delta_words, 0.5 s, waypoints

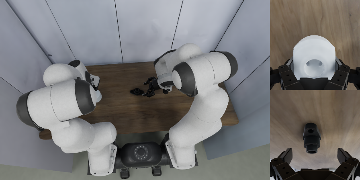R 48 1037 573, -71 70 7, -11 -1 -99, 85. L -305 1005 518, 8 100 -4, -12 -3 -99, 67. Camera 1110, -1 88 48, 100 2 0

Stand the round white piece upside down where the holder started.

R left 4 down 2 away 7 ccw 1 open 1 L left 17 down 26 away 2 tipaway 2 ccw 1 tipleft 5 close 40
